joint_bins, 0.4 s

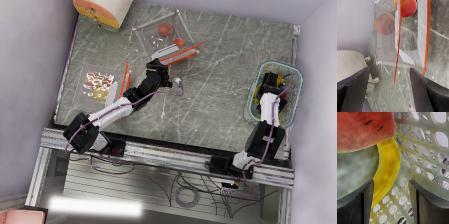R joints -10 102 66 -51 35 20, 269 -443 62, -5 -57 -82, -51 -69 51, 50. L joints -39 85 51 8 -17 54, 381 99 172, 85 -31 -43, -52 -32 -79, 59. Camera -52 -11 1371, 19 3 -98, 17 -99 0

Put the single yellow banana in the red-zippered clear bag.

122 130 117 144 128 121 139 128 128 128 128 128 128 168
